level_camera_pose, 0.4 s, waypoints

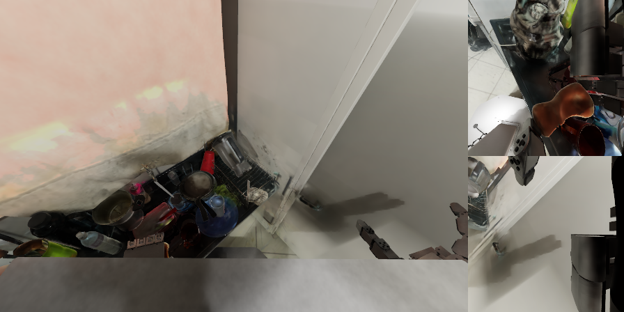R 451 488 144, 0 37 93, -100 -2 1, 162, tips -100 4 163, -213 -171 119, -193 -198 119, -52 -80 42, -34 -101 42. L -301 767 90, -12 97 -21, -85 0 52, 85, tips -105 25 157, -158 140 131, -124 150 141, -46 83 41, -29 103 40. Base. Camera 936, -1 76 66, 100 1 0
R613622286500537593400498501162t500500500i500500500m500500500r500500500l500500500 L425692272488597479415500552085t500500500i500500500m500500500r500500500l500500500 B500500500

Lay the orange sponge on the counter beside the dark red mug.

Ri501501501r500500499 L425711273488597480415500552075r500500499
